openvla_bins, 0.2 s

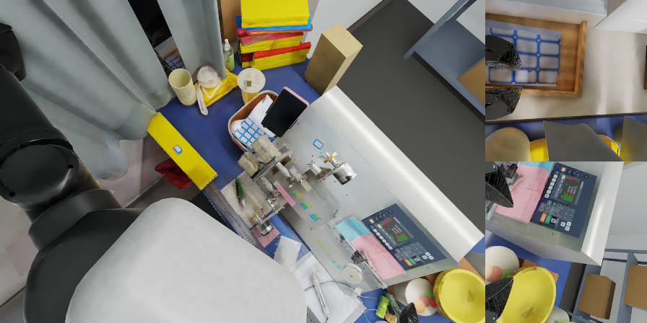R 462 365 567, 37 -57 73, 90 43 -13, 92. L -284 -362 929, 27 0 96, 66 73 -18, 22. Camera 857, 0 -23 -97

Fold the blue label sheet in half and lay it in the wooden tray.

128 128 128 128 128 128 255 128 128 126 130 127 127 66
